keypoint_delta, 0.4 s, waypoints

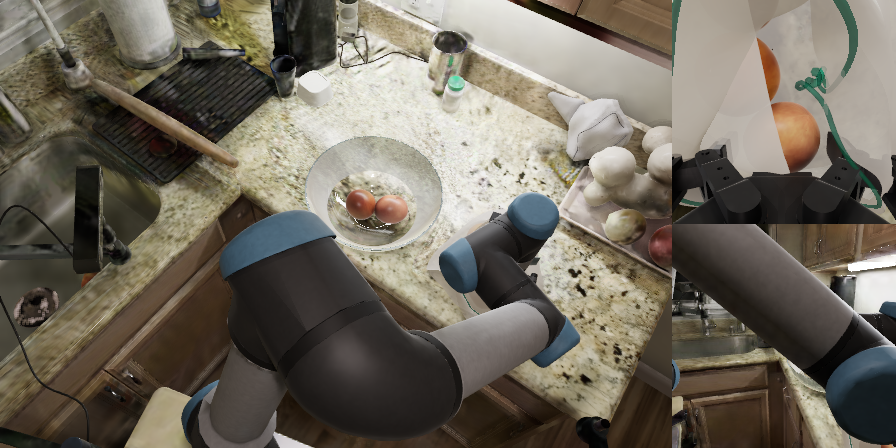R 307 965 422, 0 100 0, 94 0 -34, 79. Camera 1010, 0 86 51, 100 0 0

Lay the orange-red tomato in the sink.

R500512500496500502504501498
